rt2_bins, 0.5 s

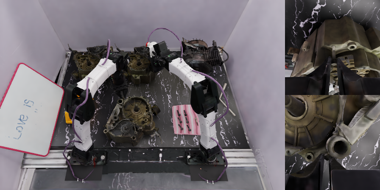R 492 -44 126, 56 36 -74, 53 -85 -1, 9. L 297 127 138, -3 -1 -100, 33 -94 0, 9. Camera -183 18 949, 51 0 -86, 0 -100 0

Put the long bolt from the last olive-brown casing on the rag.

0 128 128 129 128 128 128 255 128 128 128 128 128 128 255
